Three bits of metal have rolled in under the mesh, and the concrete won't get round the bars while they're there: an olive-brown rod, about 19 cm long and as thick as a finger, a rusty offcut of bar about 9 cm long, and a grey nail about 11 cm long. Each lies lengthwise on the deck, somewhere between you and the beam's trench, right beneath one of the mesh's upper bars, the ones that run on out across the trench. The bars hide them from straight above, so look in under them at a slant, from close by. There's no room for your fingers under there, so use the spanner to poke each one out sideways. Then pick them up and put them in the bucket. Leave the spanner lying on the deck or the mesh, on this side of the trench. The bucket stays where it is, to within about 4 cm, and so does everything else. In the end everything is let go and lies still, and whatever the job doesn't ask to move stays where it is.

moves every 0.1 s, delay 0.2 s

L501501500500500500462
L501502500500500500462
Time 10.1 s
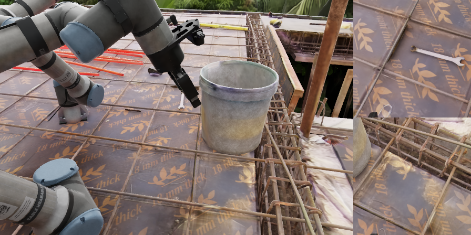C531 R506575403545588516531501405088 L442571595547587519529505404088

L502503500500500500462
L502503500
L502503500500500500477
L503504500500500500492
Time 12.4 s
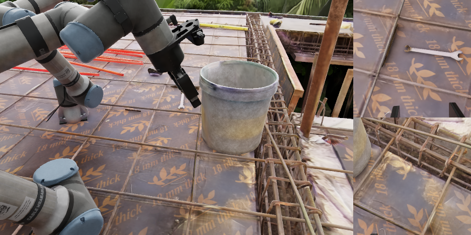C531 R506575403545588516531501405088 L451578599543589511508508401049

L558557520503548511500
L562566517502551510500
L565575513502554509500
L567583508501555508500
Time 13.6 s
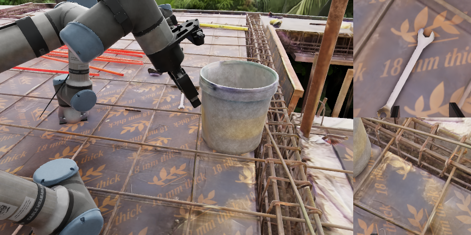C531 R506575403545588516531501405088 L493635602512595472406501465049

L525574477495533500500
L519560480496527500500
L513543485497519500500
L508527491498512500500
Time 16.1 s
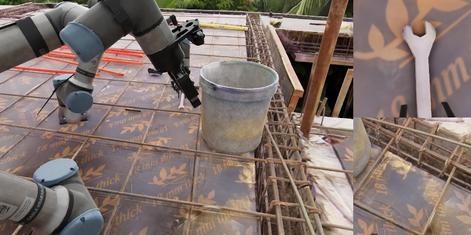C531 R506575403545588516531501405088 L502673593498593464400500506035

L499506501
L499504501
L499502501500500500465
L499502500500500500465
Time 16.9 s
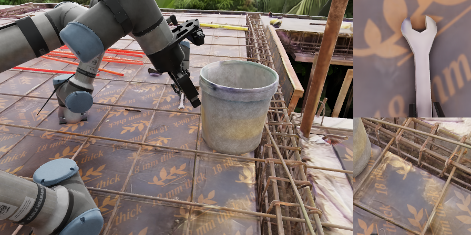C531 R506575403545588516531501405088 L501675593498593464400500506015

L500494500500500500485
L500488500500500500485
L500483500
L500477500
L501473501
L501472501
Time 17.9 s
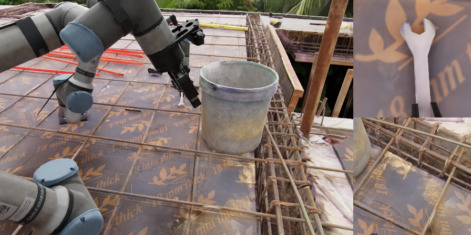C531 R506575403545588516531501405088 L501667593497593464400499506008

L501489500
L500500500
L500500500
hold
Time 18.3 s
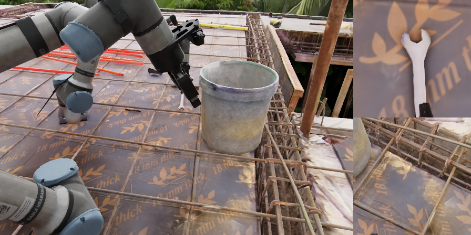C531 R506575403545588516531501405088 L501665594497593464400499506000

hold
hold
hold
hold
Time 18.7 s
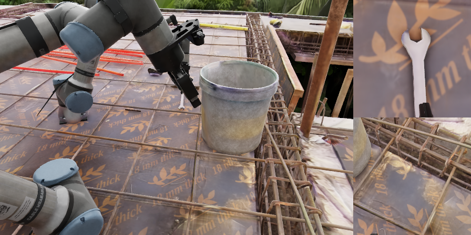C531 R506575403545588516531501405088 L501665594497593464400499506000

L500503499499500500535
L501507499499500500535
L501511499499499500535
L501515499499499500534
L500517499500499500520
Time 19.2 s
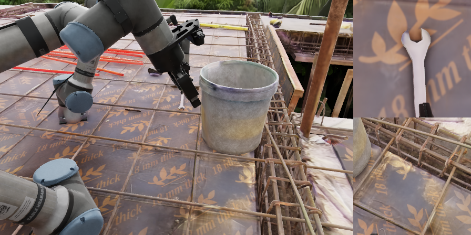C531 R506575403545588516531501405088 L501666593497593464400499506015

L500518499500499500506
L500519499
L500521499
L500520499
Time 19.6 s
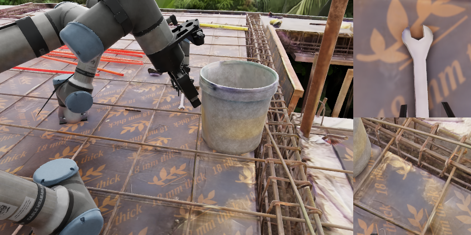C531 R506575403545588516531501405088 L501669593498593464400500505035

L500518500
L500514500
L500510500
L500506500
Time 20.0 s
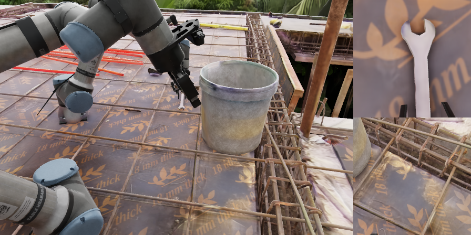C531 R506575403545588516531501405088 L501674593498593464400500505035

L500504500
L500502500500500500465
L500502500500500500465
L500501500500500500465
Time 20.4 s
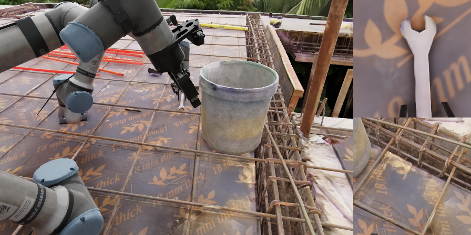C531 R506575403545588516531501405088 L501675593498593464400500505035

hold
L500500500500500500480
L500500500500500500485
L500494500500500500485
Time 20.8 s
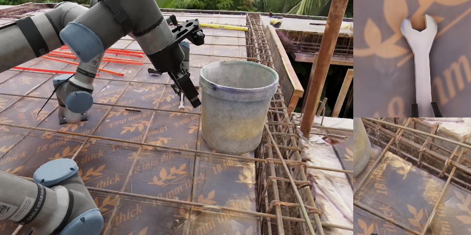C531 R506575403545588516531501405088 L501675593498593464400500505015

L500488500500500500485
L500482500
L500477500
L501473501
L501472501
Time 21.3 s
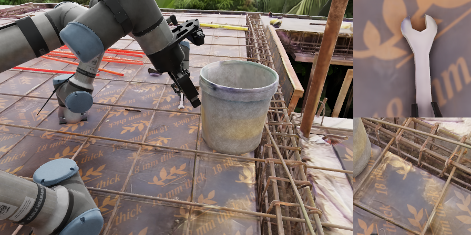C531 R506575403545588516531501405088 L501674593497593464400499505015

L501472501
L501472501
L501477501
L501483501
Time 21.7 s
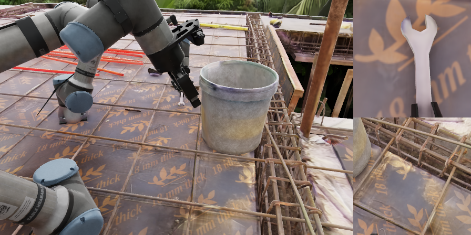C531 R506575403545588516531501405088 L501668593497593464400499505015

L501489501
L501493501
L501495501
L501496501
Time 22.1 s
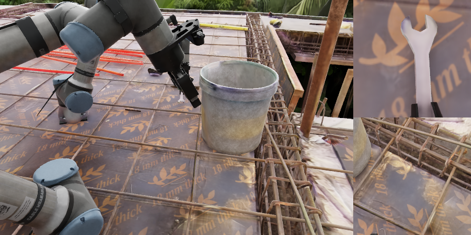C531 R506575403545588516531501405088 L501665593497593464400499505015

L501497501
hold
hold
hold
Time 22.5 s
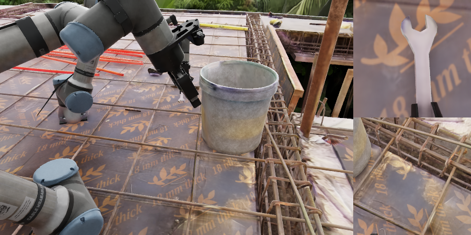C531 R506575403545588516531501405088 L501664593498593464400500505015

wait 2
L501501504
L506500515
L513498532501501500490
L520497553502502501490
L526495573503503502490
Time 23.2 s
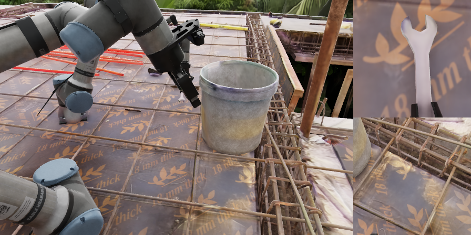C531 R506575403545588516531501405088 L503663596498593464400500505015

L529495591504504502490
L529494605505505503490
L526495614505505503490
L520496618505506504490
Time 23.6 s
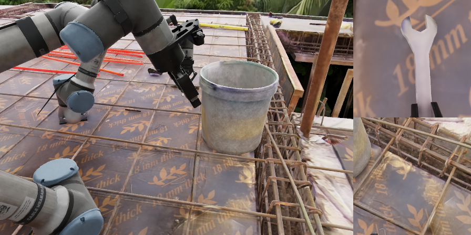C531 R506575403545588516531501405088 L509661613496594467400499508015

L513498617505506504490
L506499612504506504490
L500500602504506504490
L495502589503505504490
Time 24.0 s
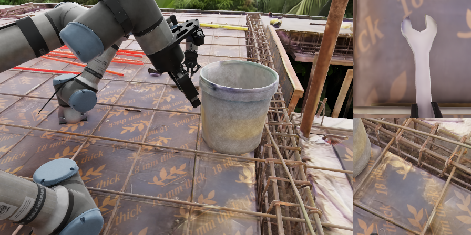C531 R506575403545588516531501405088 L514660642492596472401495512015

L493502572502504504490
L493503552501503503490
L494503533
L496503519
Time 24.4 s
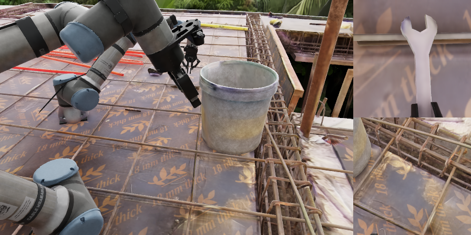C531 R506575403545588516531501405088 L513659662488596475402492516015

L498503509
L499503504
L499503502
L499503501
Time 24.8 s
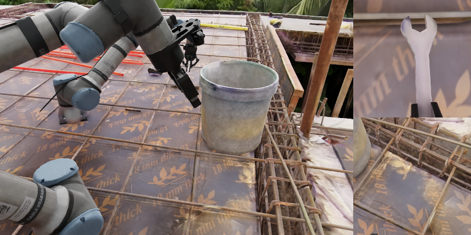C531 R506575403545588516531501405088 L512660667487596475402491517015

L499503500
L499502500
hold
hold
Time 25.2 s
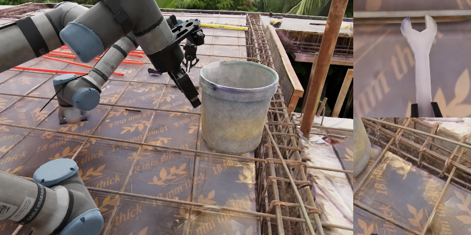C531 R506575403545588516531501405088 L512660667487596475402491517015

hold
L501505500
L501510501
L502514501
L502517502
L502519502
L502520502
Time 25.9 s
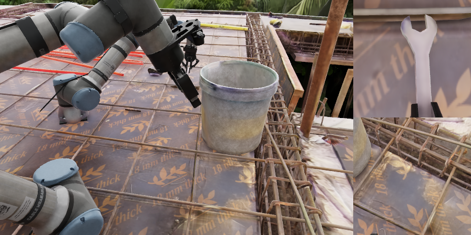C531 R506575403545588516531501405088 L512663667487596474402491517015

L502520502
L502520502
L502519502
L501518502
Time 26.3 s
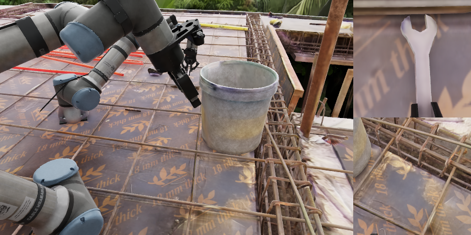C531 R506575403545588516531501405088 L512668668487596474402491517015

L501514499
L500510497
L499506494
L499504491
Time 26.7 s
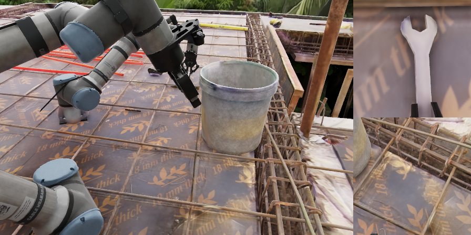C531 R506575403545588516531501405088 L513672668487596474402491517015

L499501487
L499497484
L499496482
L498496480
